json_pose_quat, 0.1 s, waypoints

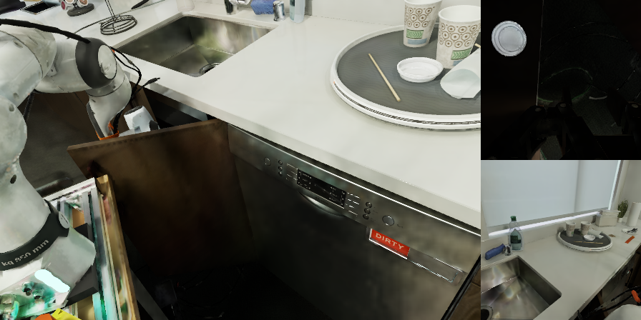R 264 484 321, 8 -16 -98, -89 -45 0, 40. Camera 274 -494 1207, 20 72 -67, 90 -41 -17
{"arm": {"position": [0.264, 0.484, 0.321], "rotation": [0.046, 0.848, -0.522, 0.076], "gripper": 0.040}}

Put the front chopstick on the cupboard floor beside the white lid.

{"arm": {"position": [0.215, 0.474, 0.383], "rotation": [0.066, 0.818, -0.570, 0.050]}}
